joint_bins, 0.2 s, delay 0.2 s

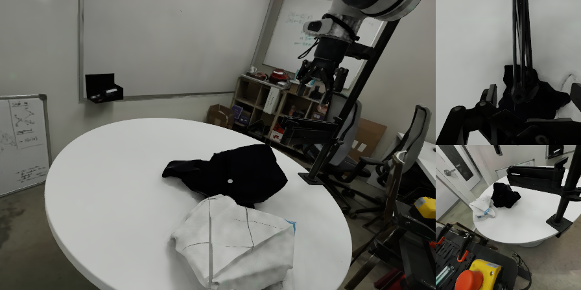R joints -4 14 -21 -123 5 135 -85, 509 -232 303, -2 0 -100, -86 51 2, 87. Camera 384 454 381, 44 -80 -41, -79 -56 26

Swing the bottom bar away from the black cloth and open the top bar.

127 128 129 128 128 128 128 254
